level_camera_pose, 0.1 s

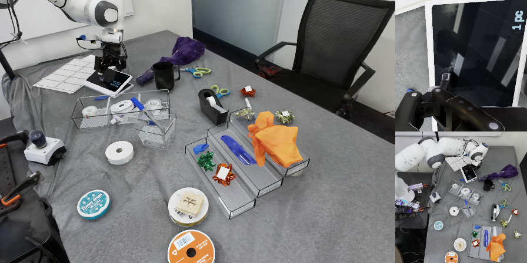R -398 556 992, -20 95 -26, 53 33 78, 88. Camera 572, -2 66 75, 100 3 0
R401639498480595474553533578088

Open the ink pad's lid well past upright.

R399635494480594473553533578088
